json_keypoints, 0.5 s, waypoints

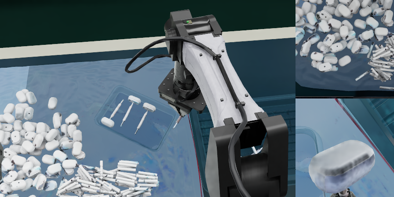R 438 -128 85, -5 0 -100, -61 -79 3, 5. L 274 229 312, 45 0 -90, 0 -100 1, 94. Camera 55 -13 805, 51 -5 -86, -9 -100 0
{"right": {"points": [443.8, -128.0, 204.7, 445.5, -118.3, 84.4, 430.5, -137.9, 85.2]}, "left": {"points": [220.7, 229.0, 419.3, 274.2, 171.6, 312.2, 274.1, 285.6, 311.6]}}

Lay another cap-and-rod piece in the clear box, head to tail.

{"right": {"points": [450.1, -79.0, 204.3, 449.8, -81.3, 83.9, 436.9, -96.5, 85.9]}, "left": {"points": [220.6, 229.0, 419.4, 274.1, 171.6, 312.2, 274.0, 285.6, 311.7]}}
